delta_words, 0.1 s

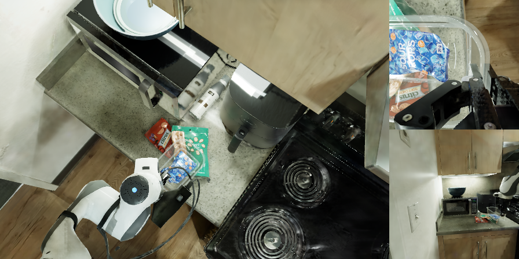R -116 1218 114, 7 99 10, -67 12 -73, 10. Camera 1373, 0 97 25, 100 0 0

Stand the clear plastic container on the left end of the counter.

R left 32 up 4 away 13 cw 1 tipright 1 close 10
